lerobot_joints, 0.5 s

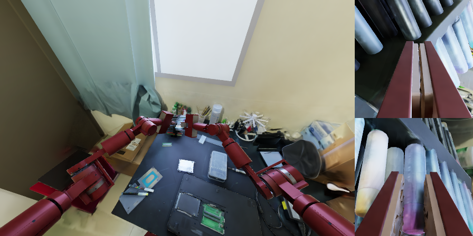R joints 157 -95 -118 -39 43 41 -90, 714 -31 135, 69 51 -52, 63 -6 78, 8. L joints 21 101 -31 -38 -47 35 -89, 720 34 137, 59 -54 -59, 43 -41 81, 0. Base. Camera 128 0 707, 75 1 -66, 1 -100 0
{"right_j1.pos": 156.5, "right_j2.pos": -94.8, "right_j3.pos": -117.6, "right_j4.pos": -38.6, "right_j5.pos": 42.5, "right_j6.pos": 40.8, "right_j7.pos": -89.5, "right_grip.pos": 11, "left_j1.pos": 21.0, "left_j2.pos": 100.9, "left_j3.pos": -31.0, "left_j4.pos": -38.2, "left_j5.pos": -47.0, "left_j6.pos": 35.3, "left_j7.pos": -88.7, "left_grip.pos": 0, "forward.pos": 0.0, "left.pos": 0.0, "turn_left.pos": 0.0}

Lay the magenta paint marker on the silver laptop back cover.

{"right_j1.pos": 155.6, "right_j2.pos": -95.2, "right_j3.pos": -115.0, "right_j4.pos": -39.1, "right_j5.pos": 40.8, "right_j6.pos": 41.4, "right_j7.pos": -90.6, "right_grip.pos": 2, "left_j1.pos": 21.0, "left_j2.pos": 100.9, "left_j3.pos": -31.0, "left_j4.pos": -38.2, "left_j5.pos": -47.0, "left_j6.pos": 35.3, "left_j7.pos": -88.7, "left_grip.pos": 0, "forward.pos": 0.0, "left.pos": 0.0, "turn_left.pos": 0.0}
